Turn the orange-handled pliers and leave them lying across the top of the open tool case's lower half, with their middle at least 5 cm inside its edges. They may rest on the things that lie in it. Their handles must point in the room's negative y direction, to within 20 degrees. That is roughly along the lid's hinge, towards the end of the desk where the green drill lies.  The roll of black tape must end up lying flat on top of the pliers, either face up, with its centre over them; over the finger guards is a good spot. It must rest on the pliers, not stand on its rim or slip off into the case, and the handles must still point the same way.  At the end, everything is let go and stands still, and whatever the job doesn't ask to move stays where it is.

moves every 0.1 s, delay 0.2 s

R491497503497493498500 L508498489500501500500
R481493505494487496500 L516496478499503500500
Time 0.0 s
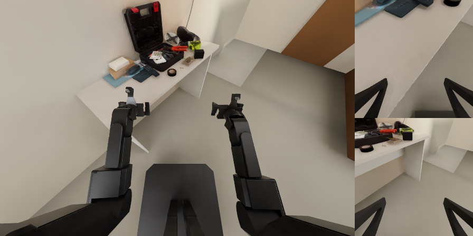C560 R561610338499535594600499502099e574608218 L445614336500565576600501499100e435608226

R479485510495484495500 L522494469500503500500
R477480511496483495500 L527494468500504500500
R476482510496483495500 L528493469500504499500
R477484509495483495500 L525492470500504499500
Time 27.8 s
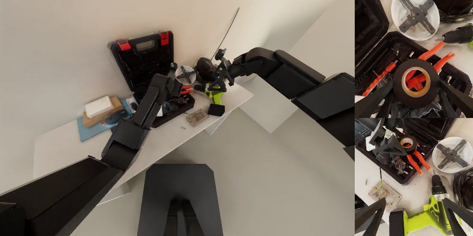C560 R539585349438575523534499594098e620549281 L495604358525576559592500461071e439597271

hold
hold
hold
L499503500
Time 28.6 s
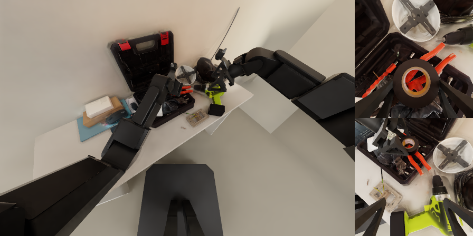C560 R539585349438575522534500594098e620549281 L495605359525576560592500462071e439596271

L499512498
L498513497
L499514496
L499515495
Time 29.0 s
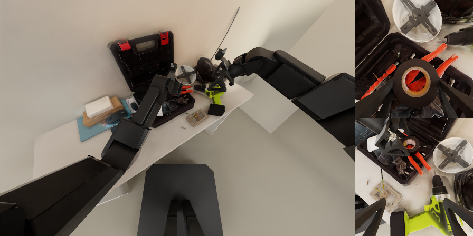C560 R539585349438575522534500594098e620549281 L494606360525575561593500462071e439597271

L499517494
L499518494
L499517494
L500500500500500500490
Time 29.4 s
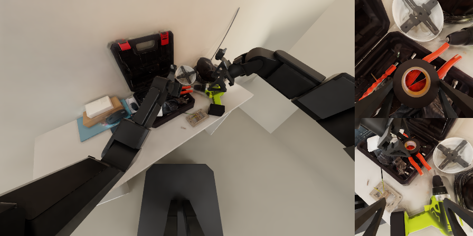C560 R539585349438575522534500594098e620549281 L494608361525575561593500462071e439597270

L500500500
hold
hold
L500501500500500500524
L500501500500500500524
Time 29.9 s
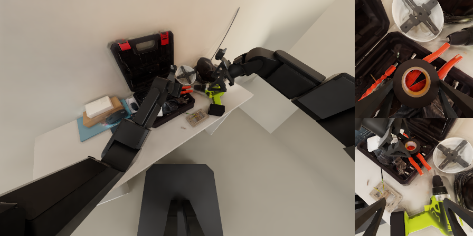C560 R539585349438575522534500594099e620549281 L495608361526574562593500462071e439597270

L499501499500500500522
L499501500
hold
hold
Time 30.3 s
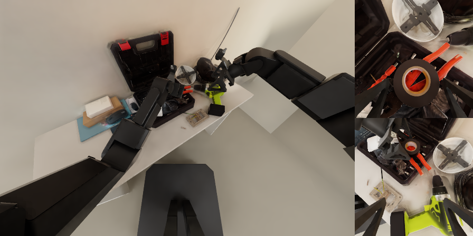C560 R539585349438575522534500594099e620549281 L495608361526574562593500462093e439597270

hold
L497482492
L494462485501500499500
L493444481509501497500
L488442479513500495500
L483448475513499495506
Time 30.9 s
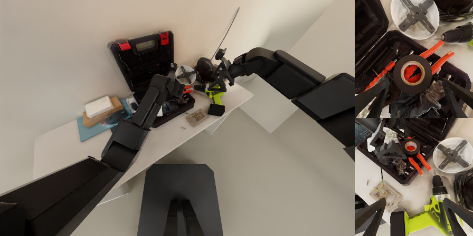C560 R539585349438575522534500594099e620549281 L495601357526575561592499461093e438597270

L484455470512499495506
L490473480508500497500
L494488491504500499500e491500495
L495501498
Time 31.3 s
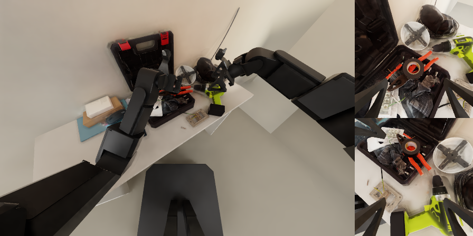C560 R539585349438575522534500594099e620549281 L491582349531563571592499461099e435598266

L495502498
L497502498
L498501498
L498502498
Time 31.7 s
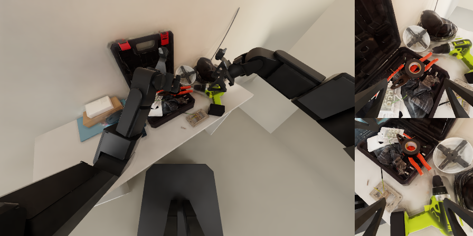C560 R539585349438575522534500594099e620549281 L489580348530561573592500462099e433598265

L499501498
L500501498
L500501498
L501502498
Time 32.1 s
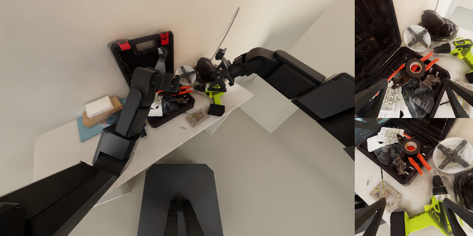C560 R539585349438575522534500594099e620549281 L488580348530562573592500462099e433598265

hold
hold
hold
hold
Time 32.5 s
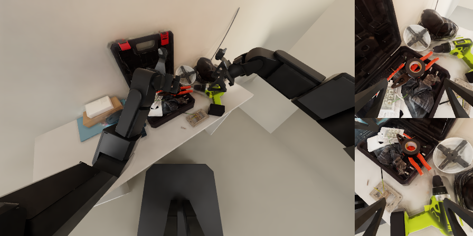C560 R539585349438575522534500594099e620549281 L489580347530562573592500462099e432598265

hold
hold
hold
hold
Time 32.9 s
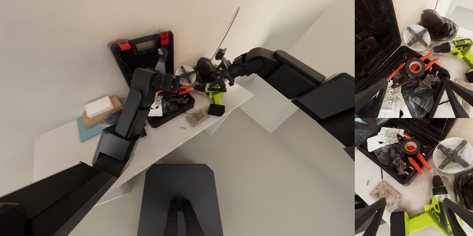C560 R539585349438575522534500594099e620549281 L489580347530562573592500462099e432598265

hold
hold
hold
hold
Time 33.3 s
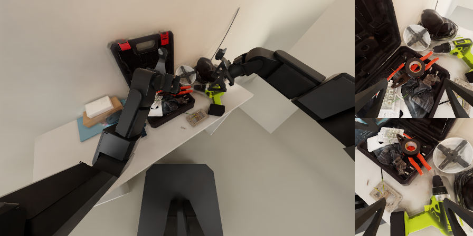C560 R539585349438575522534500594099e620549281 L489580347530562573592500462099e432598265

hold
hold
hold
hold
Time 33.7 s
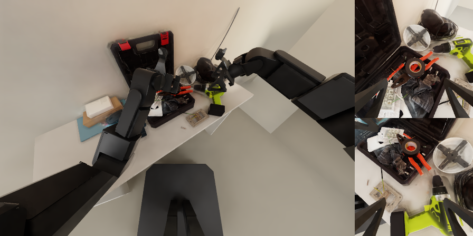C560 R539585349438575522534500594099e620549281 L489580347530562573592500462099e432598265

done
